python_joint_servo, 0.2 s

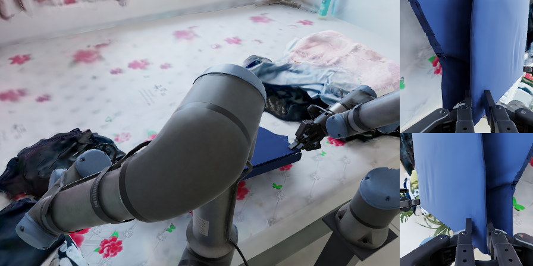R joints -99 -85 -148 -44 149 8, 292 -253 142, 7 85 -52, -31 -47 -82, 17. L joints -48 -89 -130 -102 54 48, 334 221 142, -8 -85 -52, 23 -52 82, 17. Camera -208 392 866, 66 -36 -66, -47 -88 0
right.servo_j([-1.722, -1.475, -2.582, -0.760, 2.598, 0.140])
right.gripper.move(0.017)
left.servo_j([-0.838, -1.551, -2.271, -1.772, 0.951, 0.833])
left.gripper.move(0.017)

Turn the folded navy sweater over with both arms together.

right.servo_j([-1.720, -1.428, -2.556, -0.823, 2.598, 0.197])
right.gripper.move(0.000)
left.servo_j([-0.845, -1.526, -2.243, -1.822, 0.945, 0.780])
left.gripper.move(0.000)
